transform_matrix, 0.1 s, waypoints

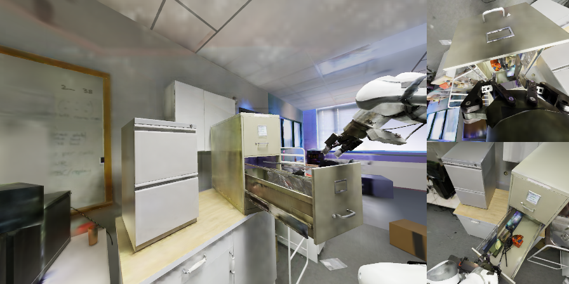R 224 -288 473, 66 -15 -74, 41 89 19, 65. Camera 49 521 540, 81 -59 2, -59 -81 -3
matrix: -0.635 0.407 0.656 0.224 0.423 0.894 -0.145 -0.288 -0.646 0.186 -0.740 0.473; gripper: 0.065

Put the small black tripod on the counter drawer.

matrix: -0.813 0.289 0.506 0.299 0.260 0.957 -0.128 -0.305 -0.521 0.027 -0.853 0.453
